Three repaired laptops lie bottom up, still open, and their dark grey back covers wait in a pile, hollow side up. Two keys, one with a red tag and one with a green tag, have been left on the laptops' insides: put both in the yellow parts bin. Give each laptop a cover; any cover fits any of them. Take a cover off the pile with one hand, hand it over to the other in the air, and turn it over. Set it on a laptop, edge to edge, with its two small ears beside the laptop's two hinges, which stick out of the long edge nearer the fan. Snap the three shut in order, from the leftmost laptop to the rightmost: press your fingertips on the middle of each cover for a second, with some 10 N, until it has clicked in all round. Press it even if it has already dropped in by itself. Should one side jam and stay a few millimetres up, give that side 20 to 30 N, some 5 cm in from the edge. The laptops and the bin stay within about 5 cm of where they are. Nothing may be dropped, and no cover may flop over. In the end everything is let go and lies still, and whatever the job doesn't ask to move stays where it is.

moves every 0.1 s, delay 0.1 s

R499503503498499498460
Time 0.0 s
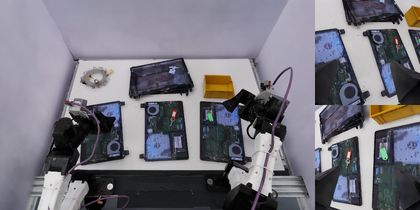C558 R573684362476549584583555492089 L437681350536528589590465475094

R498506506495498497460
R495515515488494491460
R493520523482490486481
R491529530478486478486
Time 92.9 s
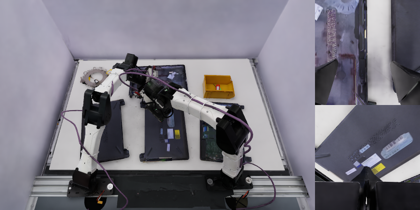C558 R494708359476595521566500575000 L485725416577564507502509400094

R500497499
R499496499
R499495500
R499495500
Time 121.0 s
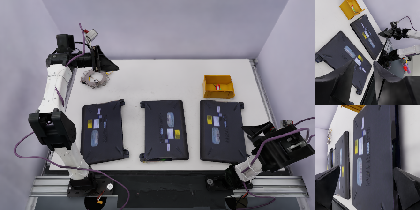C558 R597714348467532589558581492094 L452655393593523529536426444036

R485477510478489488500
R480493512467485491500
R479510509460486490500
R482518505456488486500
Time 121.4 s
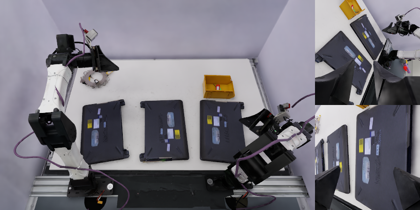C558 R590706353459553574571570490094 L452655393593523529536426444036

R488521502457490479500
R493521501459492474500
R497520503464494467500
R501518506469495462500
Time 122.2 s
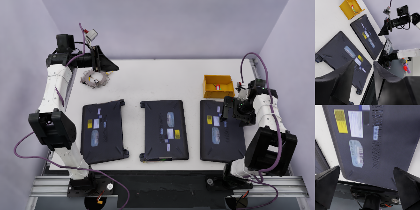C558 R577713357487597520598516485094 L452655393593523529536426444036

R517504508495504482500
R515501508498504487500
R512500508499503490500
R510500509500502492500
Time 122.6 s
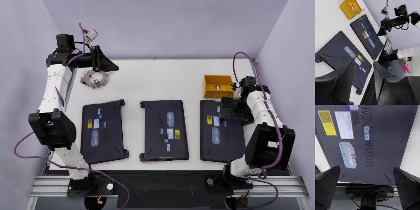C558 R579714356497599516598506482094 L452655393593523529536426444036

R508500509500501493500
R508500509500501494500
R506500508501500495500
R504500506501500497500
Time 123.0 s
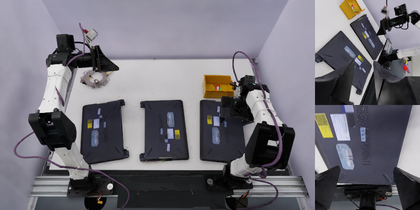C558 R581714358501599515598501482094 L452655393593523529536426444036

R503500504
R502500504
R501500504
R500500503
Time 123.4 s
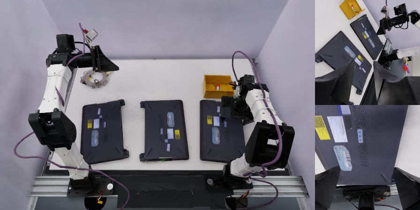C558 R581714358503599516598500482094 L452655393593523529536426444036

R500500502
hold
hold
hold
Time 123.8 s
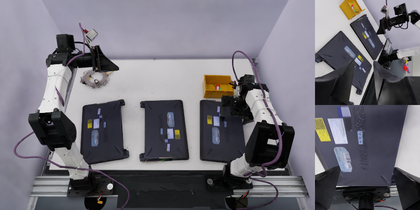C558 R581714359503599517598500482094 L452655393593523529536426444036

hold
R500505500498500501460
R500511500496500501460
R500523500491500502460
R501533500487501503460
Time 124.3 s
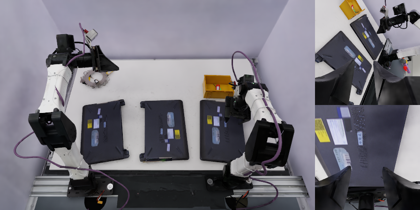C558 R581717359503599513598500482052 L452655393593523529536426444036

R501534500487501503460
R501531500489501502464
R500521500495500501484
R501514500498500501494
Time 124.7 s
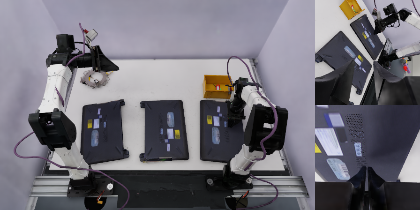C558 R581727359500600499598500482000 L452655394593523529536426444036

R501510499
R501510496
R499511494
R499512491497501501500
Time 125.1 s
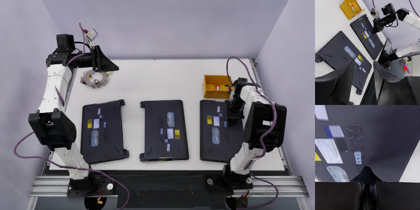C558 R582729361501600502598500482000 L452655394593523529536426444036

R498514488496501501500
R498517485494500501500
R498518484493500501500
R498517484493501501500
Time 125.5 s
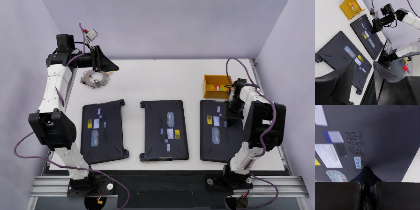C558 R582731361500600501598500482000 L452655394593523529536426444036

R499515484494501501500
R498516483494501501500
R498519482493501501500
R498521481492501502500
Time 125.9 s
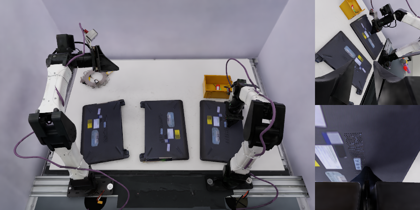C558 R582732361500600502598500482000 L452655394593523529536426444036

R498523481492501502500
R498524481493501502500
R497522481493500502500
R497522481493500502500
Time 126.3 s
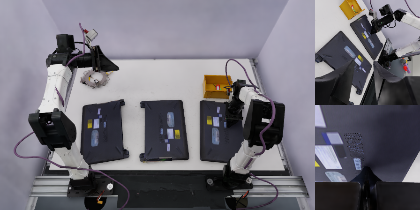C558 R582733361500600501598500482000 L452655394593523529536426444036

R497522481493500502500
R497522481493500502500
R497522481493500502500
R496522481493500502500
R497522481493500502500
R497522481493500502500
R497522481493500502500
R496522481493500502500
R497515483494500501500
R498508485495501501500
R499501487496501501500
R499495489498501501500
R499489487500501500500
R498483487502500500500
R498466485507500499500
R498452480511501498500
R497444475513501498500
R496444472512501498500
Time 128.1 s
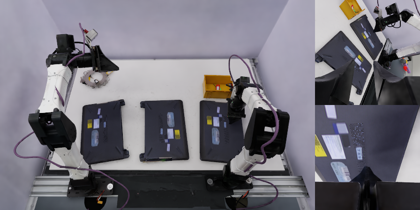C558 R582719362503598517598500482000 L452655394593523529536426444036

R496460472507500499500
R497475475502500500500
R497490481
R498496486
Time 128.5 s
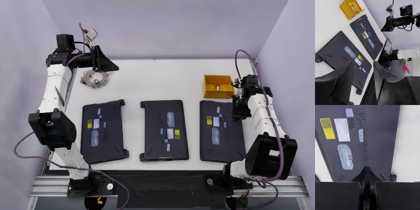C558 R581708357505597526598500482000 L452655394593523529536426444036

R499498490
R499497492
R499497493
R499497493
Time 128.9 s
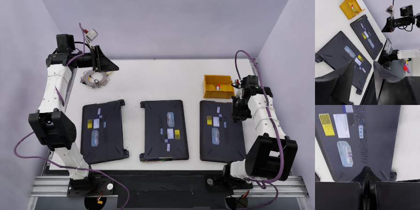C558 R581708356505597524598500482000 L452655394593523529536426444036

R499497495
R500498496
R500499498
hold
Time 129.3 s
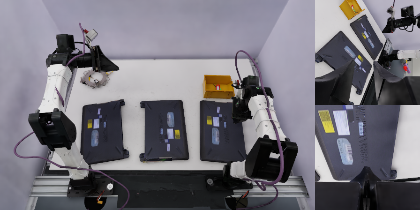C558 R581707355505597524598500482000 L452655394593523529536426444036

hold
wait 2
R499497498503500500540
R499493495505500499540
R497482486512500498540
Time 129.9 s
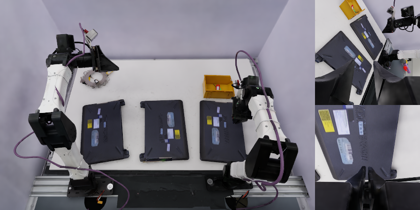C558 R581706355505596526598500482038 L452655394593523529536426444036

R496475478517500497523
R495472471519500497518
R495471470520500497510
R495482476514500498500
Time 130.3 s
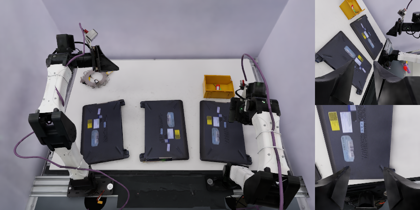C558 R580693348510587549598500481060 L452655394593523529536426444036

R496494482507500499500
R498505491
R499512498496500501500
R499513500496500501500
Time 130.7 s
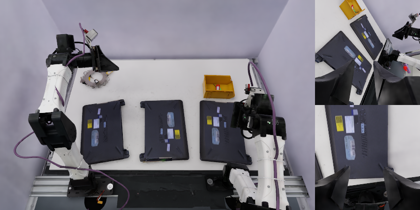C558 R579688343511581558598500481060 L452655394593523529536426444036

R499512501496500501500
R500512501497500501500
R500511501497500501500
R500509502
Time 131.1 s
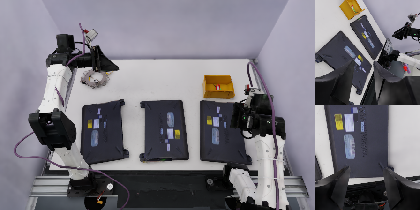C558 R579690343511582556598500481060 L452655394593523529536426444036

R500504503
R500501503
R500499503
R500498503
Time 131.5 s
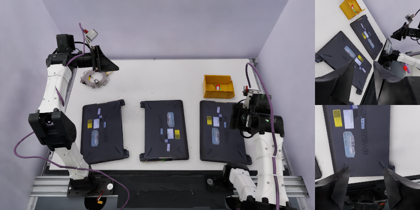C558 R579692343510584554598500482060 L452655394593523529536426444036

R500497503
R501498502
hold
hold
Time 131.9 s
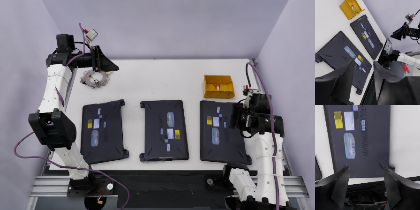C558 R579691344510583555598500482060 L452655394593523529536426444036

hold
hold
hold
hold
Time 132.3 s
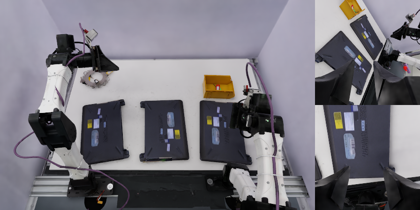C558 R579691344510583555598500482060 L452655394593523529536426444036

hold
hold
hold
hold
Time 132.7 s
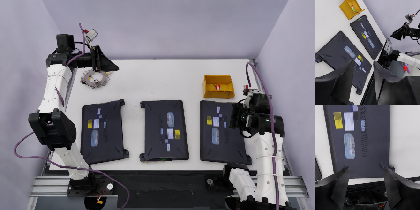C558 R579691344510583555598500482060 L452655394593523529536426444036

hold
hold
hold
hold
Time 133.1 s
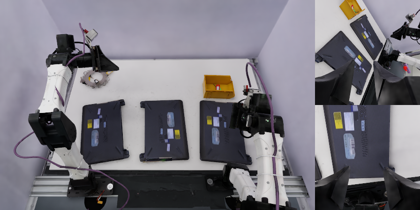C558 R579691344510583555598500482060 L452655394593523529536426444036

done
